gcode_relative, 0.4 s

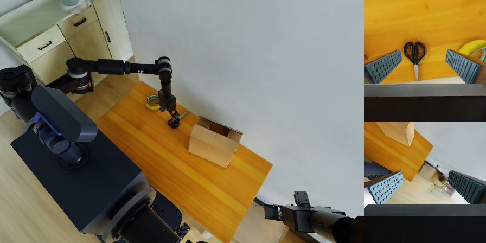R 304 -495 525, 30 1 -95, 61 -77 18, 84. L 485 174 76, 0 1 -100, 4 100 1, 84. Camera 33 -323 1171, 38 32 -87, 67 -74 1

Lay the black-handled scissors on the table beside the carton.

T2 G91 G1 X10.1 Y-21.8 Z-42.4 A0.2 B-4.0 C0.9 S84.4
